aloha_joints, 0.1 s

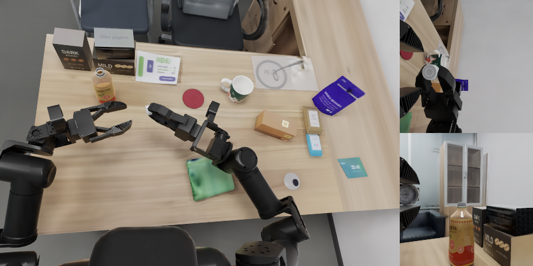R joints -15 -41 24 -111 -137 29 -9, 475 -35 208, 50 86 0, 0 0 -100, 30. L joints -9 21 -4 -117 22 28 -58, 458 40 210, 31 -95 -1, -95 -31 1, 50. Camera 151 -3 946, 31 -22 -92, -8 -97 21
[-0.153, 0.359, -0.075, -2.041, 0.392, 0.497, -1.005, 0.53, -0.255, -0.724, 0.411, -1.939, -2.399, 0.499, -0.163, 0.31]

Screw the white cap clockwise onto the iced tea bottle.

[-0.167, 0.368, -0.102, -2.019, 0.401, 0.473, -1.002, 0.53, -0.255, -0.724, 0.411, -1.939, -2.399, 0.499, -0.163, 0.00]
